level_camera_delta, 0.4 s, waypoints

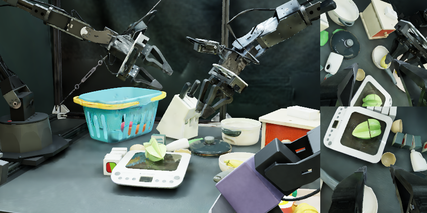R 98 195 902, -64 76 -8, -17 -4 98, 36. L 8 132 998, 87 50 0, 37 -64 -67, 58. Camera 334, 0 20 98, 100 0 0

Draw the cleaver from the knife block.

R492499500493483509494 L521481546461462526491
